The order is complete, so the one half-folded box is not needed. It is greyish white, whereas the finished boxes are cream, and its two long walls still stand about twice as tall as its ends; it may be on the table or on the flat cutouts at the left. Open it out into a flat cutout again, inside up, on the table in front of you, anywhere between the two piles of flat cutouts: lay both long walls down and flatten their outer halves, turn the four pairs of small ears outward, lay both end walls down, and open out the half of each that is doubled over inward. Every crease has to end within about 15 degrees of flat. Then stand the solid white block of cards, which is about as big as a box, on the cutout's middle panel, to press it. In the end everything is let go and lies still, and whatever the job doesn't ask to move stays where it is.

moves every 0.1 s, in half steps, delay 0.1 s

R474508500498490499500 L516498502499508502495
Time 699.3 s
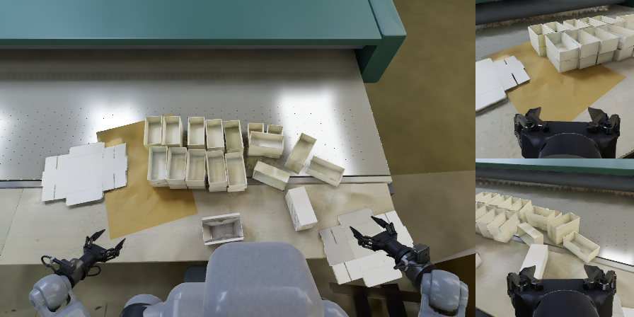C562 R610751327466559574591501541090e608715184 L387785323529557577593502463089e417764199

R450516499498478496500 L531496506498516503495
R412530500496462495494e538448522 L556492513496528505487e438460492
R390540498495452494494e553442539 L573490514495538506489e417446493
R375550494492446494492 L584492512492544507481
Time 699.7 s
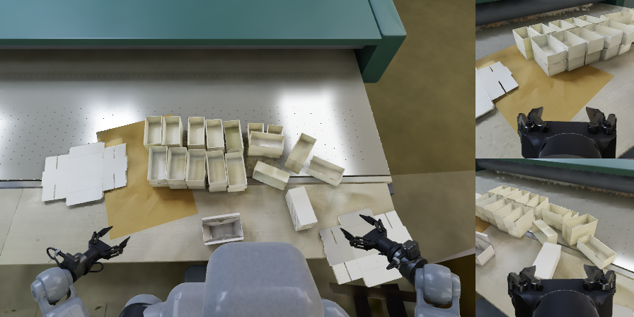C562 R599754328455560566582498557087e612711187 L395784325539559571586504450079e409760199

R374548496493446492495 L590490514492546507487
R373544497495444494493 L592488519495548506481e400442541
R370542498495444494495 L592486519495548506487e394430552
R373544497493444492493 L588494510491546508480
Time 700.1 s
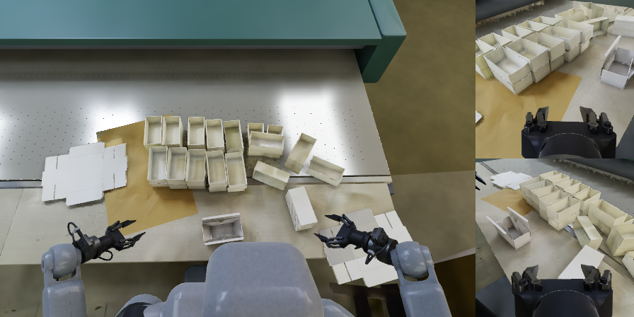C562 R574764327438565544555496583079e625705202 L413781329556564552565505424058e390749206

R370542495496444492495 L590490514492546507486
R370542495496444492493 L589488516494546508481e407420603
R371544493493444492495 L586490516494546508487e408394618
R372544494493442492494 L585494515492548507481
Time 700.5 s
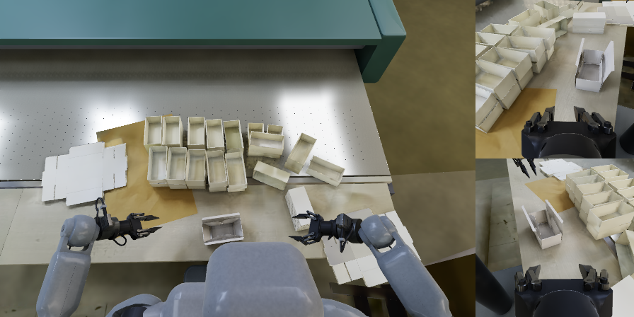C562 R549772326431570517520497598072e637702230 L433778332567569528535504406035e372736224

R372544494496442492500 L582494516492546507486
R372540494498456493493 L576494516494534508481
R372538494496470495495 L592488519495530506487e530580617
R392530489497482498494 L590482524500518503485e530566595
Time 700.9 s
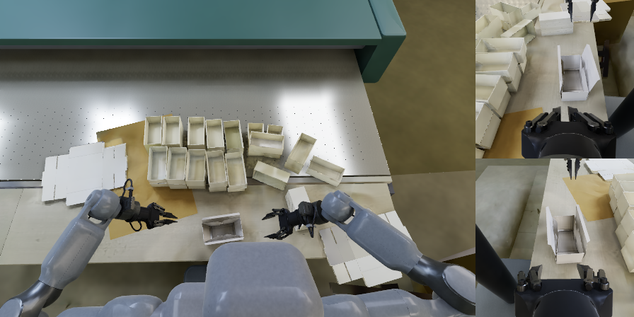C562 R525780327433574493488498599065e639700266 L449777335568574505508499400012e364725248

R409522490498492499500 L571482523503506500491
R452512490 L534494509
R481504488 L516496499
R497500498
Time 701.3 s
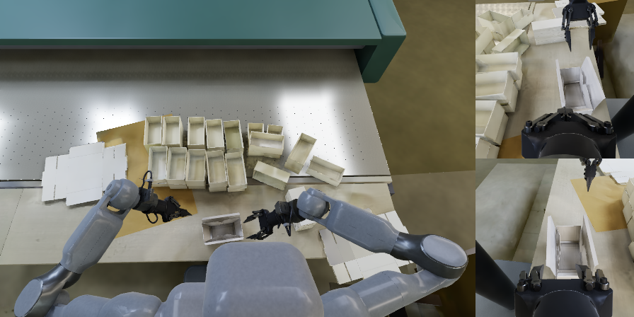C562 R511783325434574489483500599061e634700283 L461775338568574502503500400000e368734260

Le496492502
Le496492502
hold
hold
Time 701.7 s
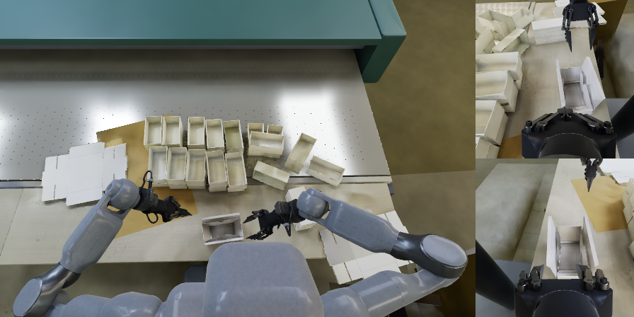C562 R511783325434574489483500599061e634700283 L461775338567574502503500400000e368733261

hold
R488516496
R477532494500502500500
R464554485
R455566480
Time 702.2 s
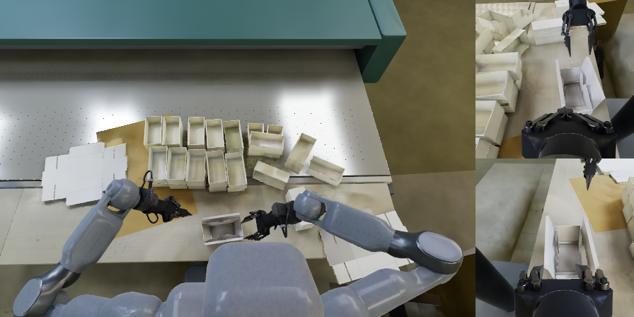C562 R507787326433574491485499599061e633701286 L461775338567574502503500400000e368733261

R457564477
R462556480
R474538488
R486524492
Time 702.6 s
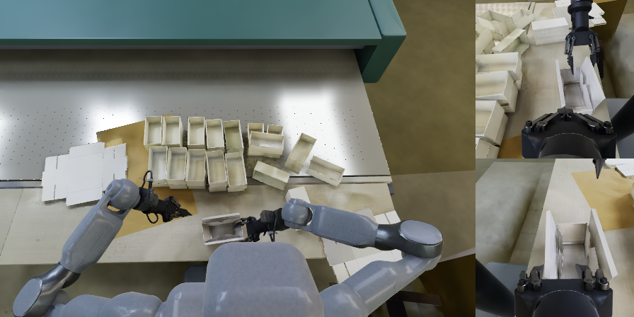C562 R499799323434574490484499599061e628705295 L461775338567574502503500400000e368733261

R491518498
R491518498
R496510499500502500460
R500504497500502500460
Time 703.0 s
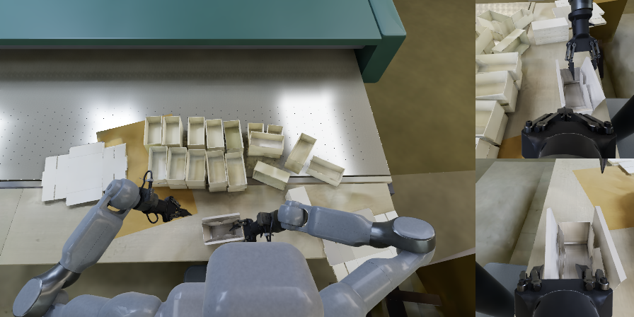C562 R497802322434574490484500599055e626707298 L461775338567574502503500400000e368733261

R501502498500500500460
R501502498500500500470
R501502498500500500482
R501500498500500500495
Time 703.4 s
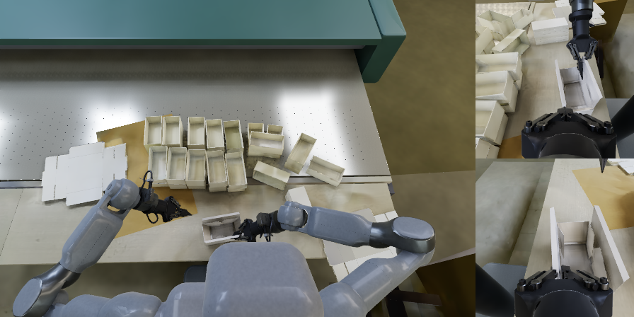C562 R497802322433574490485499599004e626707298 L461775338567574502503500400000e368733261

hold
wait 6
R500496503
R502490504500504500499
R506488512500510500499
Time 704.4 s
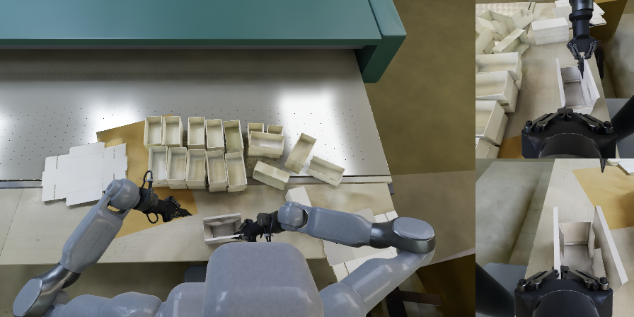C562 R497802322434574490485500599002e627707297 L461775338567574502503500400000e368733261

R505488519500512500499
R506496522500512500499
R505502519502512501499
R504508511500508500499
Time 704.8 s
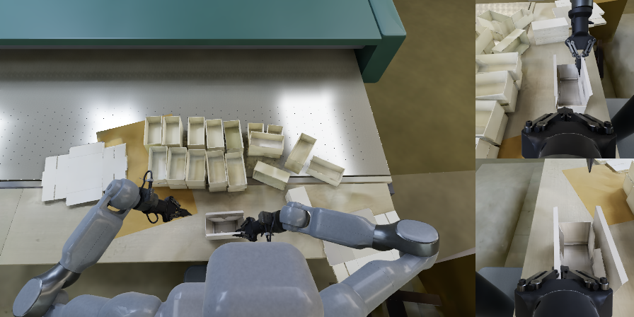C562 R499801325433574496493500600002e628707295 L461775338567574502503500400000e368733261

R500510503
R499506504
R500502503
hold
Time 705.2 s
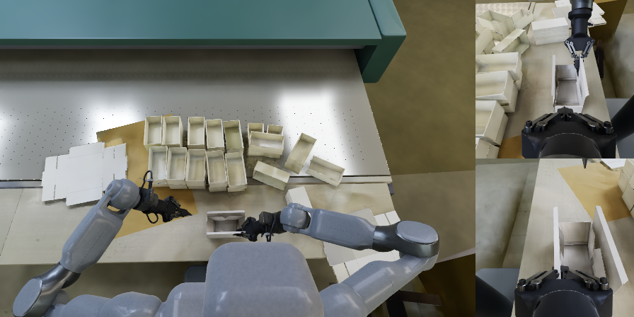C562 R499802326433574497495500600002e628708295 L461775338567574502503500400000e368734261

hold
L517514501
L533528500
L555544497
L564552499e519528528
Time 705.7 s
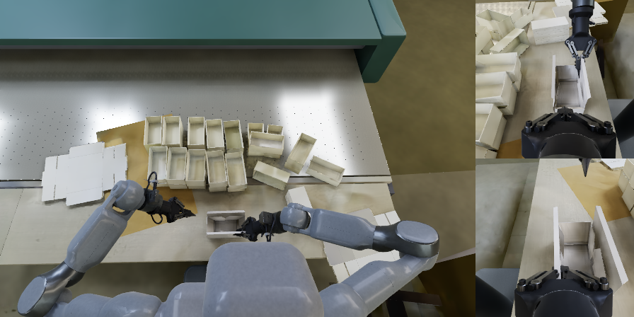C562 R499802326433574497495500600002e628708295 L465779338567574502503501400000e370736262

L571556497e524530531
L567556499
L548542530
L523528561
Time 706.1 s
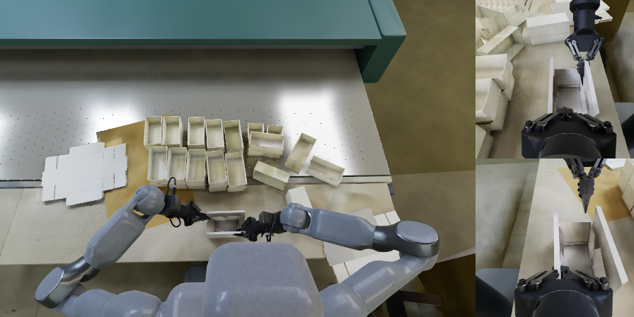C562 R499802326433574497495500600002e628708295 L479789339568574502502500400000e376744269

L503528584
L496536583
L493554573
L494566563
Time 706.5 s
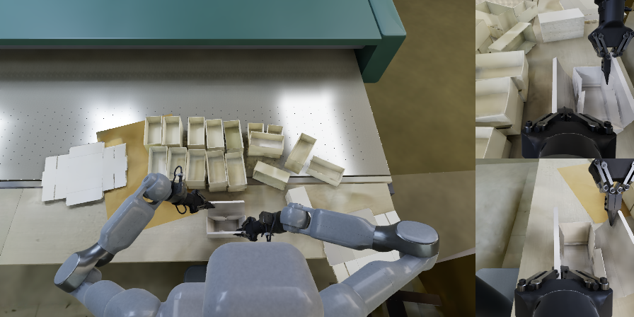C562 R499802326433574497495500600002e628708295 L481795354568573502502501400000e383749279

L494572541e521510522
L492570527e516510512
L494550511
L499530504
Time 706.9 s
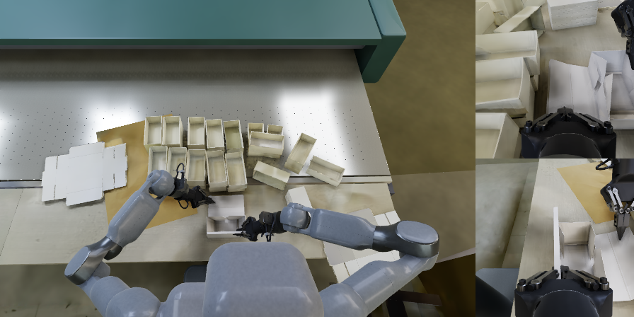C562 R499802326433574497495500600002e628708295 L480808362568574502502501400000e387751283

L502520501
L502522501
L500516500
L498508499
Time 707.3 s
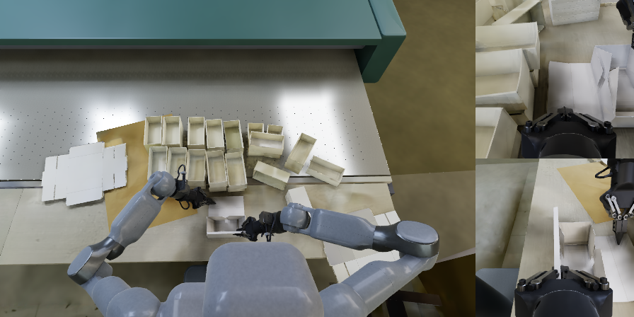C562 R499802326433574497495500600002e628708295 L481811362568574502502501400000e388752283

L498506499
L498506499
L498506499
L498506499
L498504499
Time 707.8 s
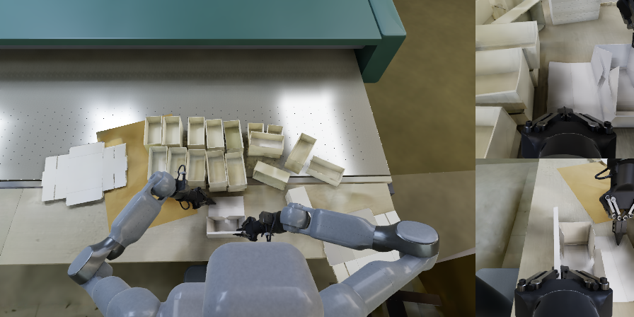C562 R499802326433574497495500600002e628708295 L481812362568574502502500400000e388752283

hold
hold
hold
L500504500
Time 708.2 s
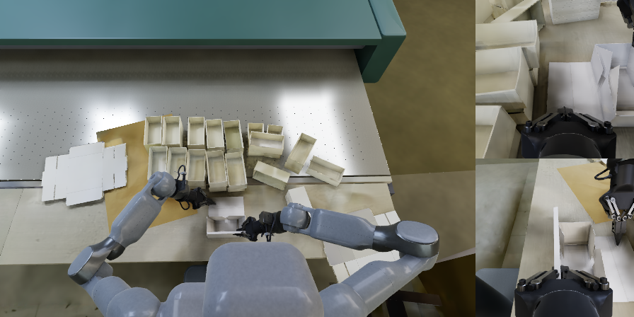C562 R499802326433574497495500600002e628708295 L481812362568574502503500400000e389753283

L500506500
L500504500
hold
hold
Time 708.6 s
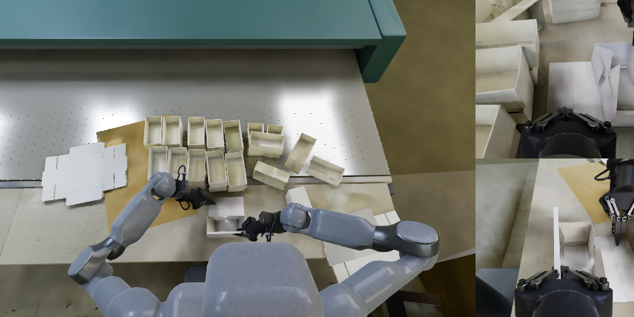C562 R499802326433574497495500600002e628708295 L481812362568574502502500400000e389753283

hold
L500506500
L500508500
L500508500
L498506499
L498506499
